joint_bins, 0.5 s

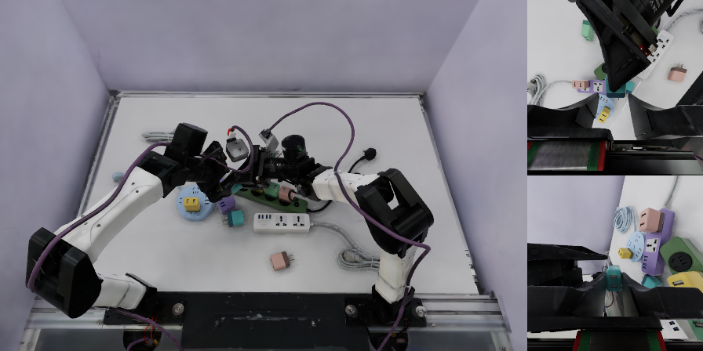R joints 35 109 61 28 -42 61, 307 82 144, 18 95 -25, 22 -29 -93, 26. L joints -28 79 64 -36 19 25, 290 108 162, 38 -56 -74, -85 -52 -5, 63. Camera -162 -4 934, 52 1 -85, 1 -100 -1

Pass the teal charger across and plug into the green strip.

129 132 163 65 129 66 0 183 137 153 90 174 144 188
